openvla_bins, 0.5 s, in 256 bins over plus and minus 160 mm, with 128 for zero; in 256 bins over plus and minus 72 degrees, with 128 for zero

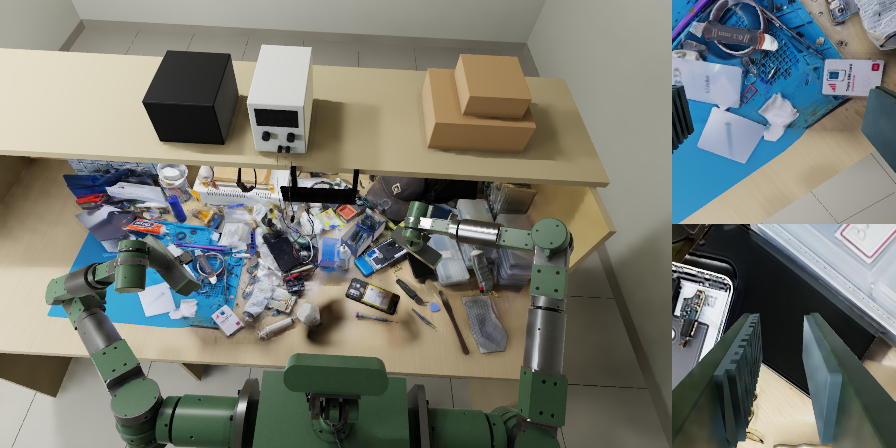R 270 96 1299, 26 23 94, 75 56 -35, 21. L -399 137 1061, 2 32 95, 71 66 -24, 86. Camera 1195, 3 -56 -83

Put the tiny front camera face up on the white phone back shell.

179 183 75 131 103 90 59 128 128 128 128 128 128 255
